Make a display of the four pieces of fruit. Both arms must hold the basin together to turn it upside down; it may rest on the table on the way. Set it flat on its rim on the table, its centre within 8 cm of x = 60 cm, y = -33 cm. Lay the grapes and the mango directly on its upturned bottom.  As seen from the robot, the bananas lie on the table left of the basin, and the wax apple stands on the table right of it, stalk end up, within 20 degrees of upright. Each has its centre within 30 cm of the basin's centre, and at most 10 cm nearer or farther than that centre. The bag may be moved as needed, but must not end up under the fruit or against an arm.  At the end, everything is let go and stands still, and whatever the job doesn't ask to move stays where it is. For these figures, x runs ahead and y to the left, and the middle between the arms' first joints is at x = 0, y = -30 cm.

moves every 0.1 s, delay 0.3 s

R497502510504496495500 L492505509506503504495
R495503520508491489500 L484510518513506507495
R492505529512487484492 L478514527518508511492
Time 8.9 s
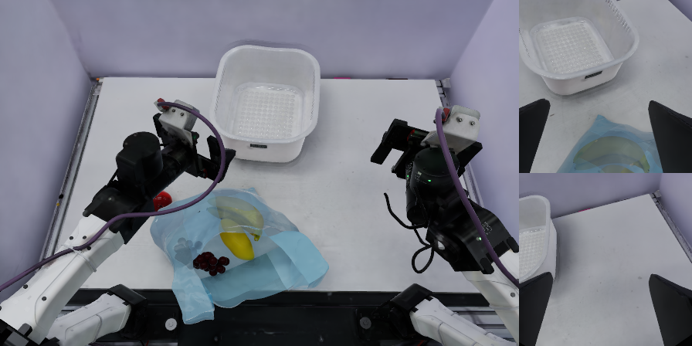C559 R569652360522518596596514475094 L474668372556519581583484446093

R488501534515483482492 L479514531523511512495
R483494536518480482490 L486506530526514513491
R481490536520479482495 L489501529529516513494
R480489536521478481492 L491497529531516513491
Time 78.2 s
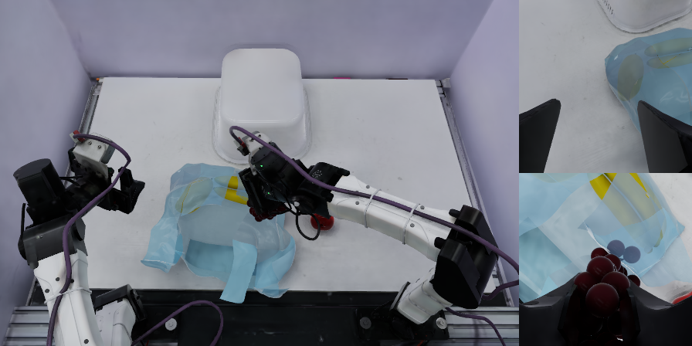C559 R494702355453574547579512560033 L428678358538538584591499459073

R510502491498503494490
R510502494498502494490
R511501496498502495490
R511501498499502495490
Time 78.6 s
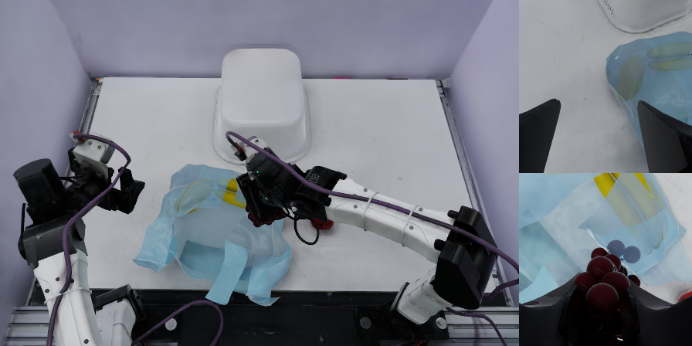C559 R493702352454576546579512560033 L428678358538538584591499459073

R511500499499503495490
R511501499499503495490
R511500499499502495490
R510500499499502496490
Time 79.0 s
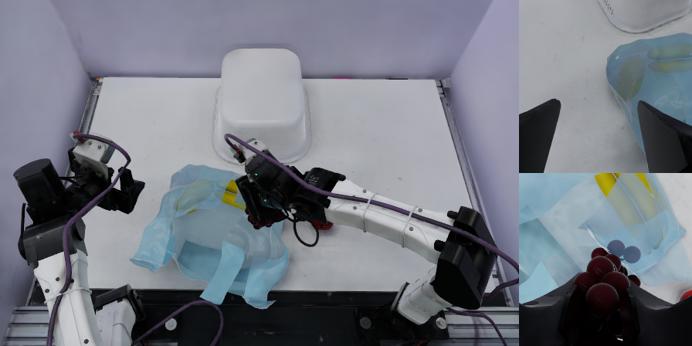C559 R493702351454576546579512560033 L428678358538538584591499459073

R507498499499501497490
R504497500
R502497501
R501498501
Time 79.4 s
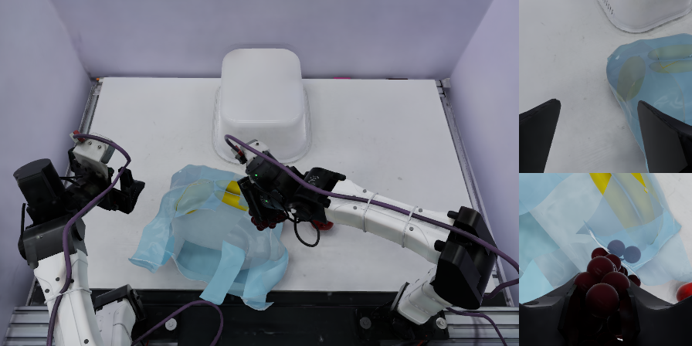C559 R495703350457578546581510558033 L428678358538538584591499459073

hold
hold
hold
hold
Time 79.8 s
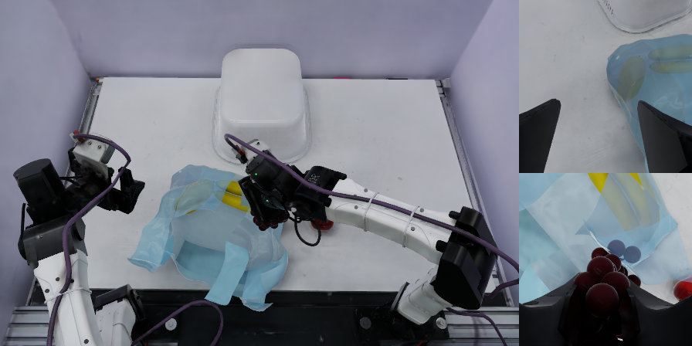C559 R496703350459579545581509558033 L428678358538538584591499459073

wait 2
R500497503506501504490 L514498502500507500492
R500493506511501508490 L527495505500515500492
R501491509516502512490 L539492507500521500489
R500490512519502514490 L542488509501524499494
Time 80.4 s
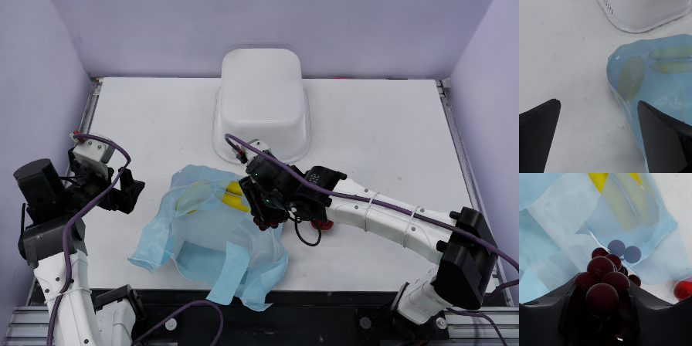C559 R496702350458579546581509558033 L428678358538538584591499459072

R496489514521502515490 L543486509503525500491
R493488515523502515490 L543484508504525500494
R492486516523502515490 L545484508506526500491
R491484515524502515490 L545483509507526499494
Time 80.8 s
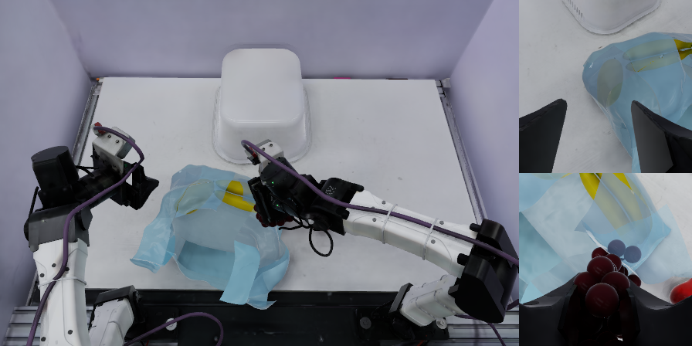C559 R499700351453569555582510557033 L439679360554541573582495442060

R492481516524502516490 L544487509507526499494
R492480515525502516490 L544490509507526498500
R492482512519501513490 L544492509507527498500
R492484508514500509490 L544494509508527498500
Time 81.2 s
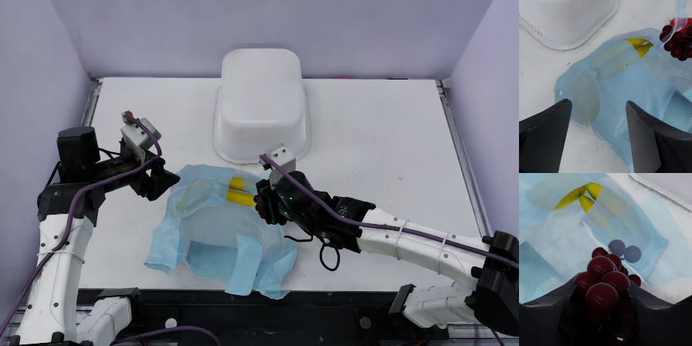C559 R499699354447552568582510556033 L453678362571541557564494424051

R492487505509499506490 L542495508508526498495
R494492502506499504490 L537495506508523497495
R496498500504499502490 L531493505507520497500
R496501500504499501490 L521491503507514497500
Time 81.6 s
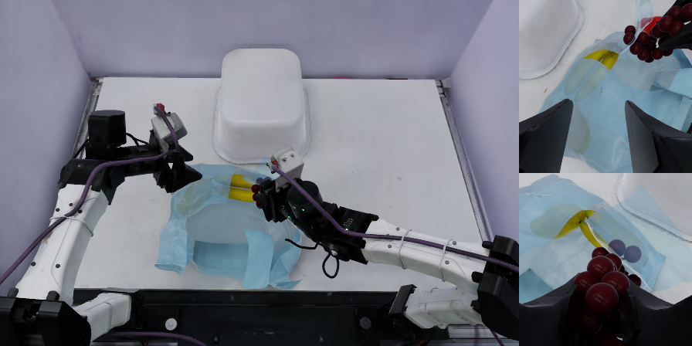C559 R499695357444536575582510556033 L466680364584540537543493410048

R497501499503499500490 L518490502507512497500
R497500500 L516491500506511497500
R498500500 L517492501505511497500
R498501500 L516493501504511498500
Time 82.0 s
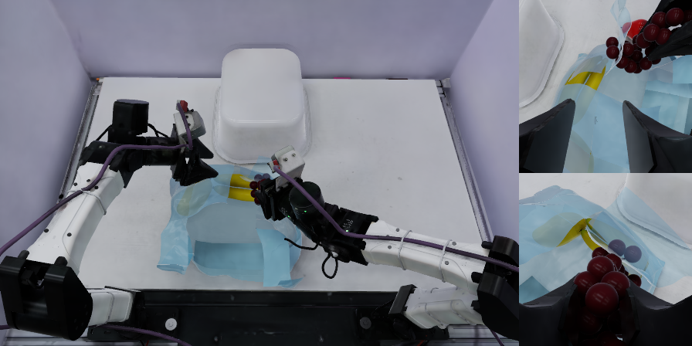C559 R498694357444532576582510557033 L474681366589539524528494404045

R499503500 L514494500503510498500
R499504500 L513493499503509498500
R500504500 L513495497502509498500
R500504500 L512496496501508498500
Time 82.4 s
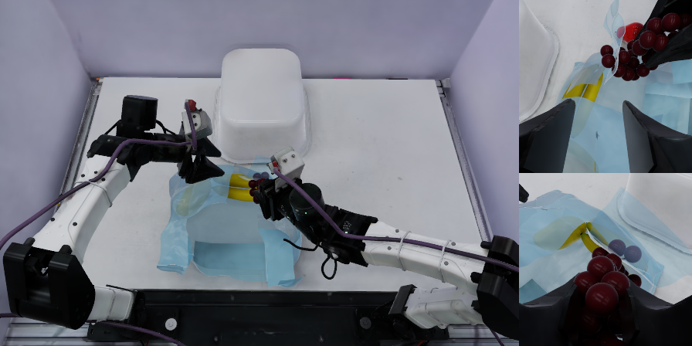C559 R498693357443530577582509557033 L478681367591538517520496402045

R500503500 L509496496501507498500
R500502500 L506494496501505498500
R500502500 L504493495501504498500
L504493495500504498500
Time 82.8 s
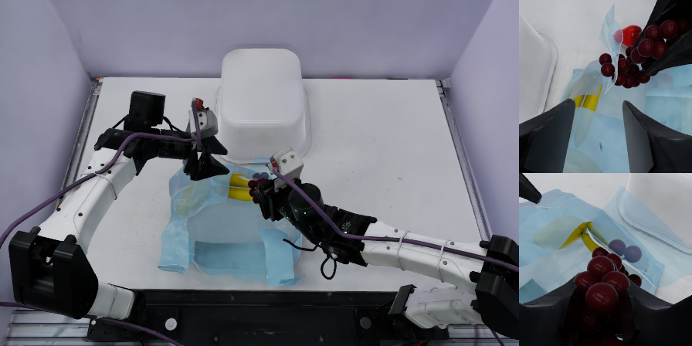C559 R497693357443530577582509557033 L481682368592537513515498401045

L504493495500503498500
L504494495500503498500
L503495496500503498500
L502497497
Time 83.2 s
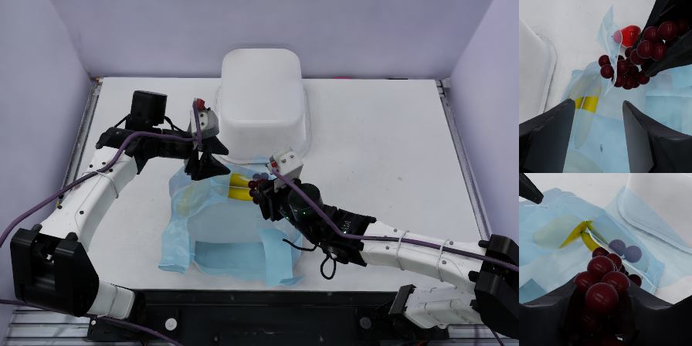C559 R497694357443530576582509557033 L481682368592537512514498401045

L501498498
hold
hold
hold
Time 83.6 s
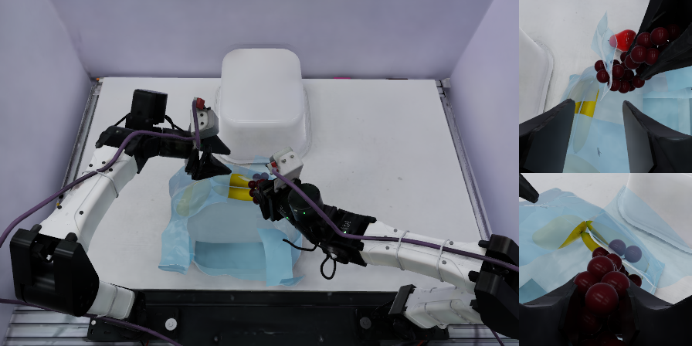C559 R497694357443530576582509557033 L482680367593535510511498401045

hold
L509508504494504498495
L517514507488508495495
L527518509485510494500
L530518506486510494500
L523507501491507495500
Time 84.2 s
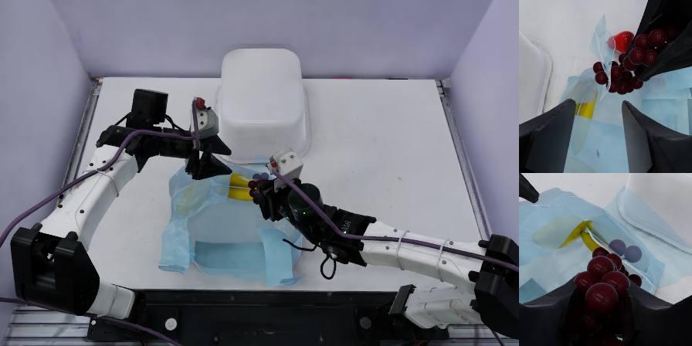C559 R497694357443531576582509557033 L483681368594534507509496400042

L521497500497503495500
L518494501500501496500
L519496502501500497500
L517500500
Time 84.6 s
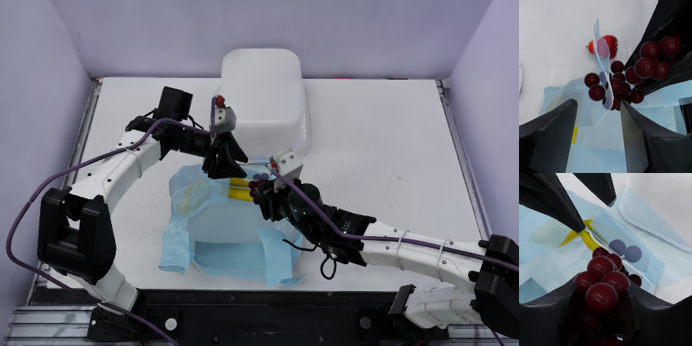C559 R497694357443531576582509557033 L491689369595531493499481402040

L513504501
L510507502498497500500
L508509503498497501500
L508510504498496502500
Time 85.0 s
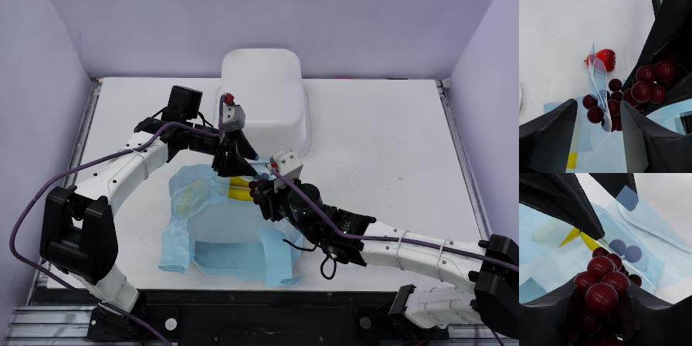C559 R497694357443531576582509557033 L497686368596528491496483402040

L508511504499496502500
L506512505499496502500
L503511505499495503500
L500510506499495503500
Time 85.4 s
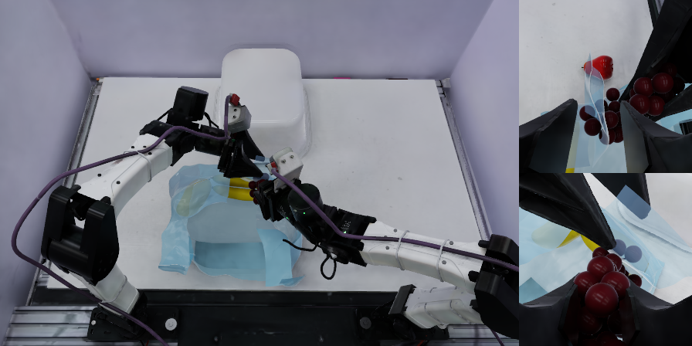C559 R497694357443531576582509557033 L500686368596527490494483402040

L499510506499495503460
L498509505499496503460
L498509505499496502474
R500497500 L498509503500498502492
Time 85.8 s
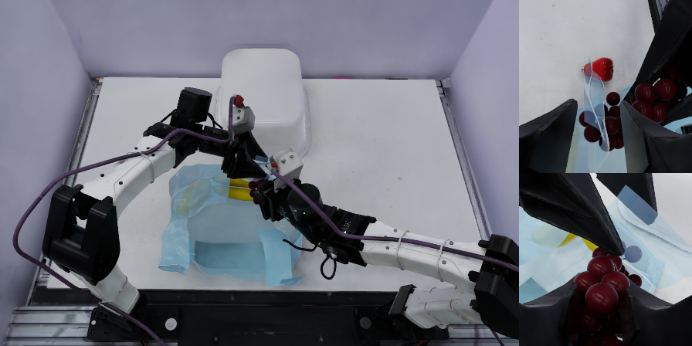C559 R497694357443531576582509557033 L502686368596527490495483402033

R500496500 L498508502500498502493
R500494500 L498506502501498502493
R500494501 L498506502
R500494501 L498505502
